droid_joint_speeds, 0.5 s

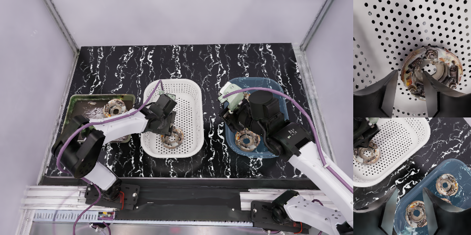R joints 41 62 59 -27 -5 -18, 251 -78 265, 60 63 -49, 79 -56 24, 41. L joints -34 88 46 -23 -11 -24, 267 149 47, 45 -8 -89, -14 -99 2, 40. Camera -161 -2 973, 47 10 -88, 13 -99 -4

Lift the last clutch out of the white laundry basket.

[0.00, 0.00, 0.00, 0.00, 0.00, 0.00, 0.53, 0.00, 0.00, 0.01, -0.01, 0.01, 0.00, 0.52]
